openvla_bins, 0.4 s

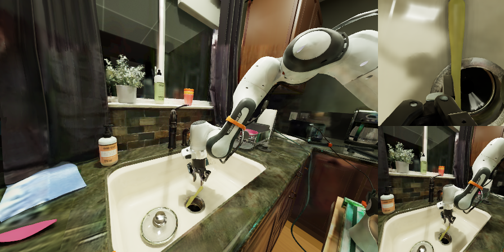R 52 311 639, 2 95 31, 81 17 -57, 45. Camera 305, 6 -98 -21

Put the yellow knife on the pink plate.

128 127 129 128 129 128 127
